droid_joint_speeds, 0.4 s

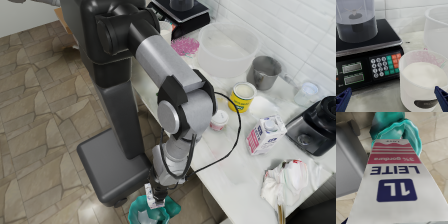R joints -4 -86 98 -92 -108 -6 -88, -127 -481 -81, -11 5 -99, -34 -94 -1, 70. L joints 66 45 11 -136 10 -17 62, 243 315 215, 94 -25 -25, -26 -97 1, 103. Camera -211 -710 858, 31 47 -82, 83 -55 0

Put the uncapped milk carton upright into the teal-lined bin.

[0.99, 0.93, -1.57, 1.01, 0.19, 0.60, -0.87, 0.71, 0.00, 0.00, 0.00, 0.00, 0.00, 0.00, 0.00, 0.00]
